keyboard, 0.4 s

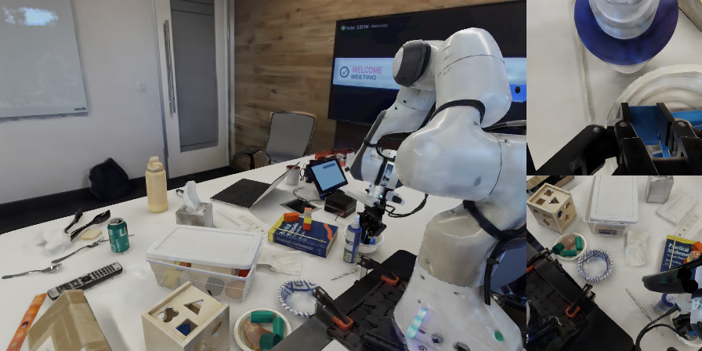R 405 600 962, -22 96 -18, -35 10 93, 28. Camera 667, 1 35 94, 100 -4 0

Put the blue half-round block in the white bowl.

> x28
